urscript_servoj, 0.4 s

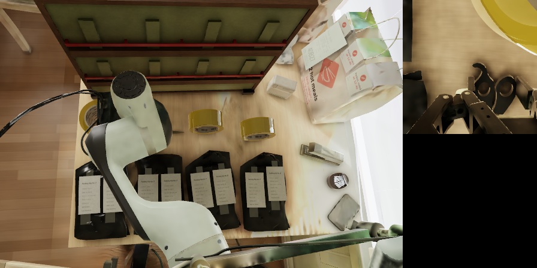R joints 43 99 76 -76 -96 104 111, 701 -2 12, 0 -1 -100, 98 20 0, 53. Camera 469 -108 899, 28 -9 -96, 14 -98 13
servoj([0.7527, 1.7275, 1.3318, -1.3346, -1.6794, 1.8067, 1.9426])
rq_move(101)

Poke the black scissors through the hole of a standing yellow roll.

servoj([0.5188, 1.7050, 1.4233, -1.6780, -1.7743, 1.7492, 2.0623])
rq_move(170)
